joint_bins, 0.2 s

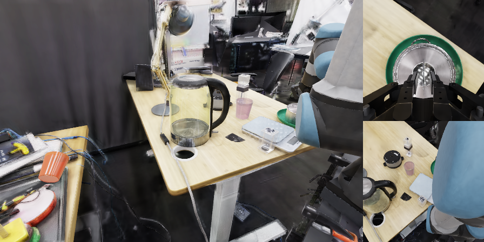R joints -227 -92 148 -166 -92 6, 350 -193 93, 19 -26 -95, -81 -59 0, 21. Camera -94 521 394, 82 -31 -48, -36 -93 -2

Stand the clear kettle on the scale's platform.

128 128 128 128 128 128 65
